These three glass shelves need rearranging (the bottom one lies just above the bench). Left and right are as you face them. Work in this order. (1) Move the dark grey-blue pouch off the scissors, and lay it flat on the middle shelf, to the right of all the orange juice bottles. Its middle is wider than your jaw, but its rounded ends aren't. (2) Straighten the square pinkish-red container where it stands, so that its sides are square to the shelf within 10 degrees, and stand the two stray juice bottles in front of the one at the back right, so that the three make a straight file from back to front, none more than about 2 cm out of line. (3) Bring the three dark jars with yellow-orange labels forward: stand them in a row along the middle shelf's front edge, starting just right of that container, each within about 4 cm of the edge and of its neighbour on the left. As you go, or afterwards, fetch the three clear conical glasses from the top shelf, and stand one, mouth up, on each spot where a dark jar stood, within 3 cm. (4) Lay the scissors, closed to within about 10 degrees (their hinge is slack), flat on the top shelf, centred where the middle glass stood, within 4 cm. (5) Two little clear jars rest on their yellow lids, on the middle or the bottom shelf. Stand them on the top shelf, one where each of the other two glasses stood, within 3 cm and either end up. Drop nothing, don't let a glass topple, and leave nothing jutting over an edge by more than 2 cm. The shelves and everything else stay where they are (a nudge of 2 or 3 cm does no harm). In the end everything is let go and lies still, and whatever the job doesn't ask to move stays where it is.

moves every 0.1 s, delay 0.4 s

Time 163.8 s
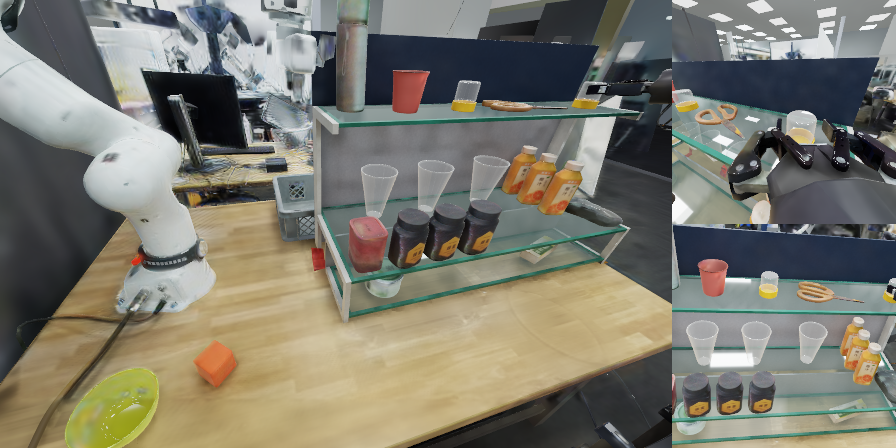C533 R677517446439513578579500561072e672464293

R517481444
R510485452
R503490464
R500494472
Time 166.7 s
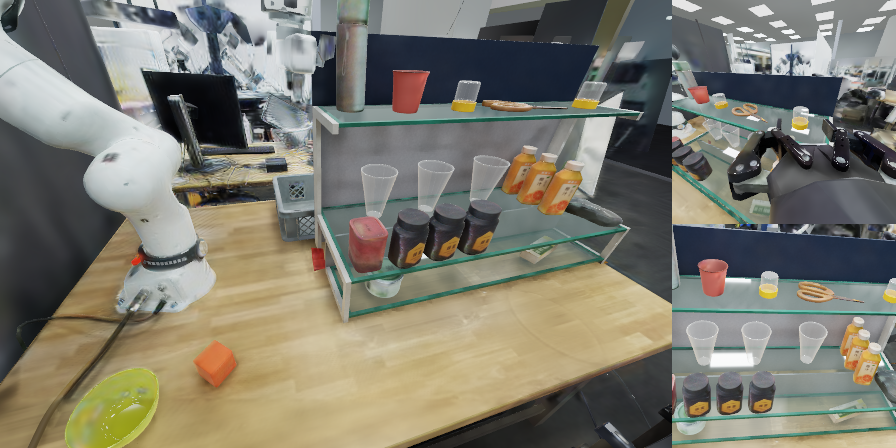C533 R692505416440513579579500561072e670451273

done
